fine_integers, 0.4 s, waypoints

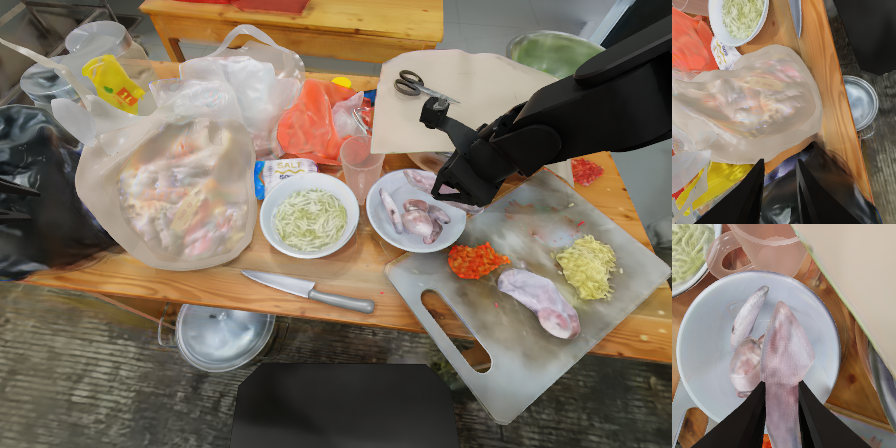R 493 -135 99, 22 30 -93, 80 -61 0, 22. L 387 352 211, 34 -41 -85, -79 36 -49, 24. Base. Camera 218 25 467, 50 0 -87, 1 -100 0
49338,-13487,9944,-26230,-12987,-5026,2244,38725,35211,21077,-15150,25257,-8379,2438,0,0,0

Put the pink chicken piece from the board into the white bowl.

49561,-11877,8607,-26147,-12855,-5067,1719,38733,35216,21104,-15146,25251,-8384,2572,0,0,-5
